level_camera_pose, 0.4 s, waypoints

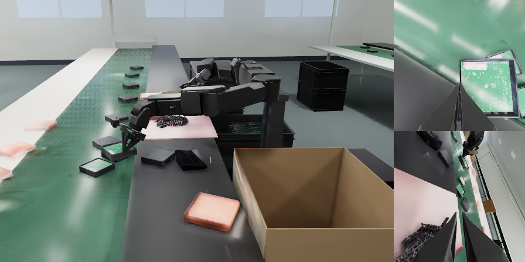R -90 488 1830, -52 34 -78, -58 -81 3, 11. L -286 547 1284, -41 86 -30, -60 -1 80, 2. Camera 650, 0 34 94, 100 0 0
R477622707448534422442419503011 L428637571459586470440499580002

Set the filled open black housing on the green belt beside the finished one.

R477622707448534422442418503010 L423643561466586462426500567000
